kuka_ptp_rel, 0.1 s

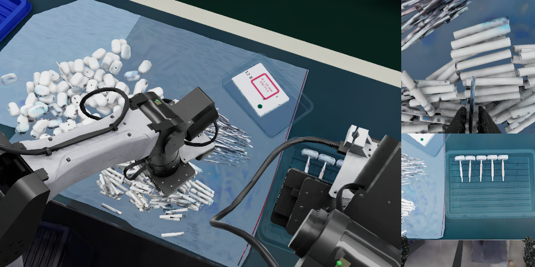R joints -14 77 100 -85 -6 -12, 273 -228 312, 48 -1 -88, -1 -100 1, 94. L joints -26 109 76 -57 0 3, 307 34 39, -1 1 -100, -48 -88 0, 13. Camera 66 -131 890, 38 15 -91, 37 -93 0

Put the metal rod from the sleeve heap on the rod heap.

R: GRIP(94.0)
L: PTP_REL {A1 0.04, A2 0.26, A3 0.16, A4 -0.32, A5 0.22, A6 0.05}
L: GRIP(4.9)
